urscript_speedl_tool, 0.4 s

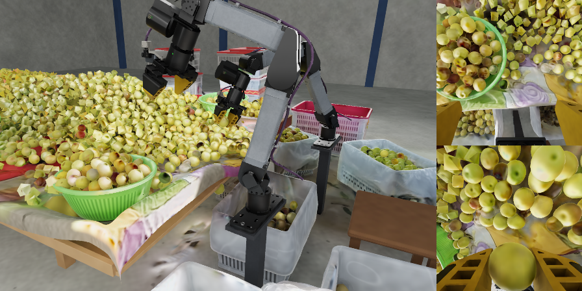R 20 317 1120, -40 90 -16, 85 43 31, 33. L -142 153 835, -39 88 25, 54 0 84, 93. Camera 823, 0 34 94, 100 0 0

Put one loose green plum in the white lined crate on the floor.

speedl(in_tool([0.198, 0.144, -0.147, -0.09, 0.20, 0.42]), a=5) # right
rq_move(173) # right
speedl(in_tool([0.000, 0.000, 0.000, 0.00, 0.00, 0.00]), a=5) # left
rq_move(0) # left
